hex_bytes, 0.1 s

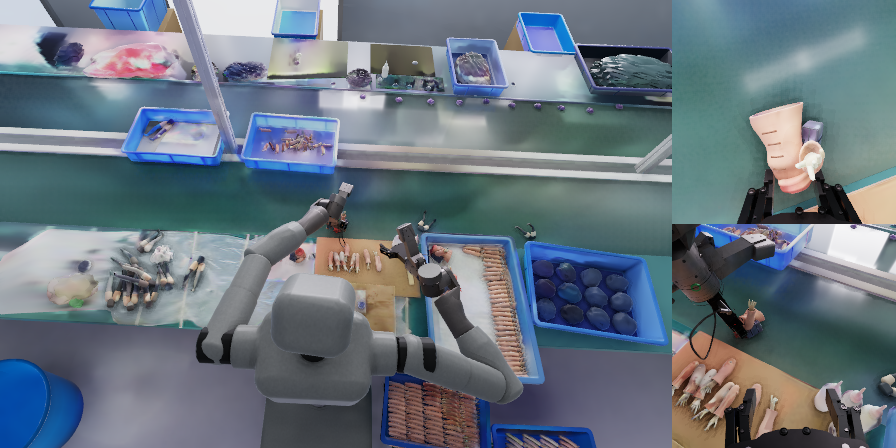R 227 1172 586, -33 56 76, 91 -3 42, 69. L 37 1333 733, 10 97 22, 93 -1 -38, 38. Camera 1328, 2 87 49, 100 -2 0

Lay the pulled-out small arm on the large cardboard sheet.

82E7B084B8578217910008037F87FF7F97F0801FFF
